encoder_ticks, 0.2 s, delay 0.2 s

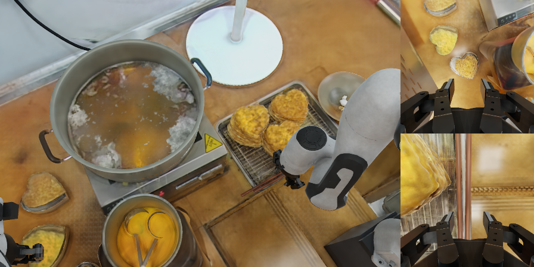R joints 20 30 -2 -155 -17 184 81, 340 -233 62, 0 0 -100, -100 1 0, 45. L joints 4 -21 7 -140 3 120 -13, 421 458 422, 0 0 -100, -40 -92 0, 40. Camera 196 171 1182, 34 -20 -92, -51 -86 0
2280,2386,2021,289,1860,4144,2965,45,2091,1814,2132,453,2084,3411,1905,40

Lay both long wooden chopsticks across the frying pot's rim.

2280,2386,2021,289,1862,4144,2965,1,2091,1814,2132,453,2084,3411,1905,40
